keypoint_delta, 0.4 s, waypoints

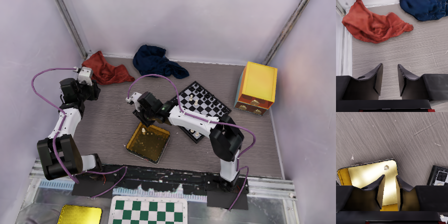R -102 877 451, -53 77 36, 56 0 83, 24. L -348 826 598, 20 41 89, 97 0 -23, 32. Camera 991, 1 87 49, 100 -1 0

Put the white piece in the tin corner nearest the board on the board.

R483577492504500504498499497 L500500500496500501505500499
